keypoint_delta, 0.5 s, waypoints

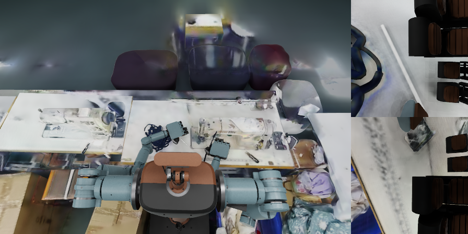R 253 1234 500, 9 100 -2, -71 5 -70, 48, tips -73 -71 110, -82 -128 117, -60 -143 115, -14 -82 62, 5 -92 53. L 6 1264 625, -12 97 21, 73 -5 69, 28, tips -73 80 103, -72 115 108, -50 128 108, -12 83 61, 8 92 53. Camera 1276, -2 85 53, 100 2 0

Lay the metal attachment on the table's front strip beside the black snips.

R484517510527489479557496502t499495496i505511497m505512497l500500500 L499480497501499503497499495t500500500i500500500m500500500r500500500l500500500
